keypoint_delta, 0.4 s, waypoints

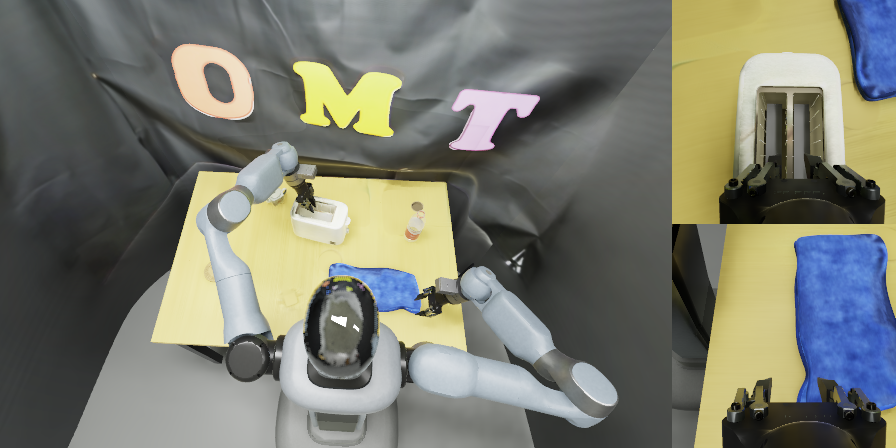R 281 1282 366, -44 90 2, 5 0 100, 50. L -95 1234 748, 28 96 -8, -27 -1 -96, 25. Camera 1404, 0 88 48, 100 0 0

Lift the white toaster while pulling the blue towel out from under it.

R500500500500500495501500504 L477460509499500497502499506
